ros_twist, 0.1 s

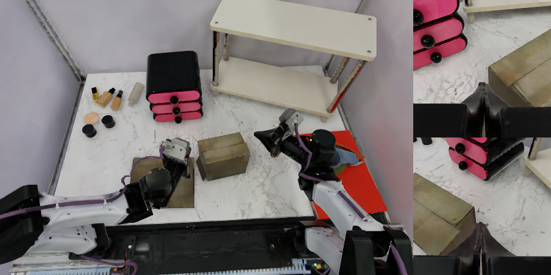R 303 -182 186, 67 74 -8, 74 -67 -1, 0. L 257 36 178, 92 -38 -10, -38 -92 -3, 0. Camera -101 -35 858, 51 2 -86, 0 -100 -2

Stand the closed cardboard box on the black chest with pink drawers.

right_twist: {linear: {x: -0.011, y: 0.029, z: -0.095}, angular: {x: 0.00, y: -0.03, z: 0.07}}
right_gripper: {position: 0.000}
left_twist: {linear: {x: 0.000, y: -0.021, z: -0.100}, angular: {x: -0.04, y: -0.01, z: 0.04}}
left_gripper: {position: 0.000}
